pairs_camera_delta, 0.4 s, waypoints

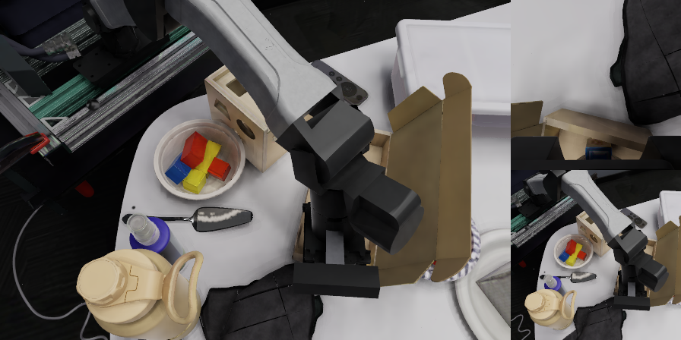R 122 106 555, 15 70 70, -98 1 20, 25. Camera 582, 0 -45 -89

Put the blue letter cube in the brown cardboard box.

position x=-1 y=+4 z=+8 rotation rx=+0.0 ry=-0.4 rz=+0.2 grip=+18
